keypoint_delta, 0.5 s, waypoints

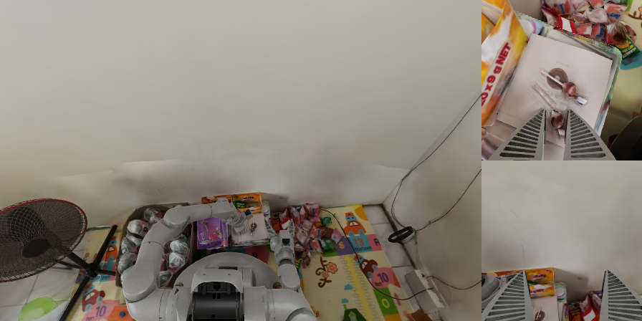R 182 1102 534, 1 36 93, 100 -1 -1, 119. L 21 1417 636, 25 95 16, 43 3 -90, 33. Camera 1653, 0 77 64, 100 0 0

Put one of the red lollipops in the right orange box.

L459406494497501487499502498
